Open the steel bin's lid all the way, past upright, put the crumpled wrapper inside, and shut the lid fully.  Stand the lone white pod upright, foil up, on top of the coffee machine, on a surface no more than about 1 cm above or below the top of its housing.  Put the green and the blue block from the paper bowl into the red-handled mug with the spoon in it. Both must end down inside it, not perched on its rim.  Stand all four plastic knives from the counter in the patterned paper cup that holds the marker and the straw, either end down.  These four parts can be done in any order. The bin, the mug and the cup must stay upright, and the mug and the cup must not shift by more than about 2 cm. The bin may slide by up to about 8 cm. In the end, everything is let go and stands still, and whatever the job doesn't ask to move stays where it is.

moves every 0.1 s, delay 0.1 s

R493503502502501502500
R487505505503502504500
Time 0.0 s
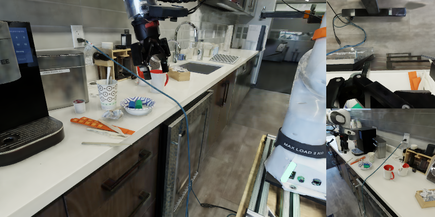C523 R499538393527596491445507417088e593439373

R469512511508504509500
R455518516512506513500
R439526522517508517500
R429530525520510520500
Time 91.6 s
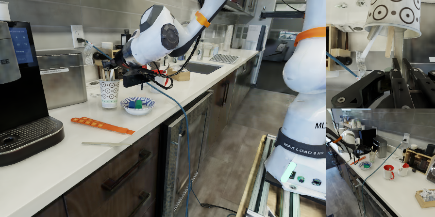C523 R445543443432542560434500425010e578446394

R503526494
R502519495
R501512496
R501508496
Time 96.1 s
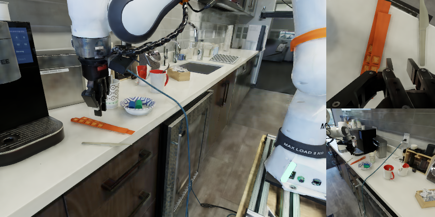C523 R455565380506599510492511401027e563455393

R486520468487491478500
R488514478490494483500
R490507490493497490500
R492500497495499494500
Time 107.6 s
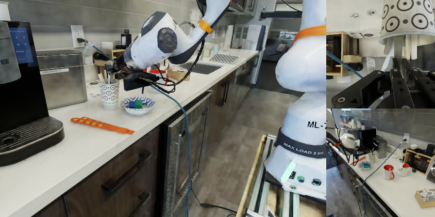C523 R449547446437544565428500431010e581448402

R504505498500500499517
R504505498500500499516
R504505498500500500508
R503503499
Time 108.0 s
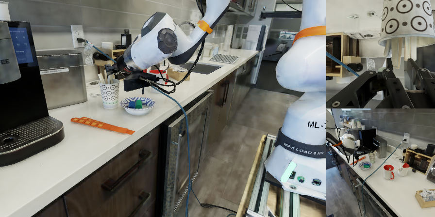C523 R449548445437544564428500430027e581448402

R503501500
R502499501
R501498500
R501497500
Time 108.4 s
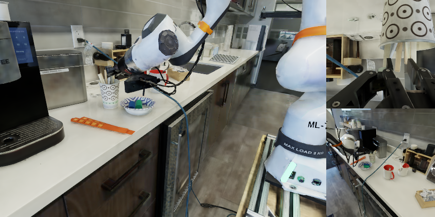C523 R449548445438544564428499431027e581448402

R501497500
R501497500
R501498500
hold
hold
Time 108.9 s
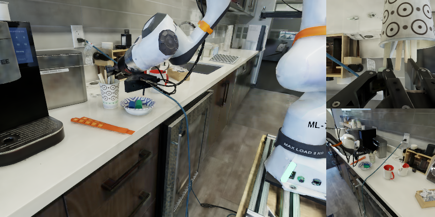C523 R450548445437544565428500431027e581448401

hold
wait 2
R502497497
R505494495
R512485487
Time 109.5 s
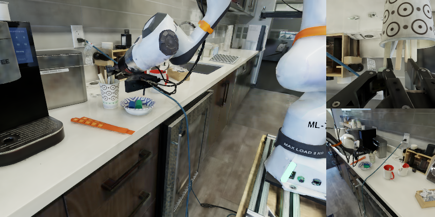C523 R450547445437543565428500431027e581447399

R519477480
R529476475496503498500
R538477475495507496500
R545493483491514494500
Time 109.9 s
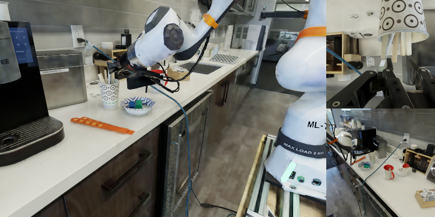C523 R453543441438545564428498431027e583444391

R548509489488519492500
R547530497484522489500
R543546501480524488500
R535557503477525488500
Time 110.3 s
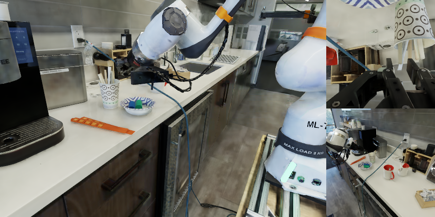C523 R468546438457558569413494451027e586441377

R529564504476526487500
R520567501476523488500
R512567497475521488500
R502555495478515491500
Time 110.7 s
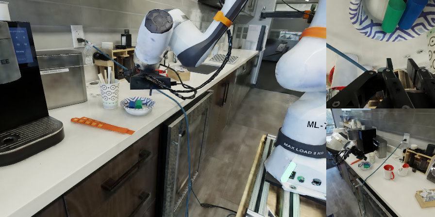C523 R479559440480570568403496475027e584442383

R495545494480511492500e482524560
R492531494485505494500
R491519494490502496500
R492511493493500496500
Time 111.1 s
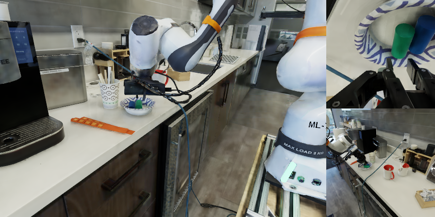C523 R480570441491580559401498488027e581446397

R493507493494499497500
R493506494495499497500
R494506495495498497500
R494506496496498497500
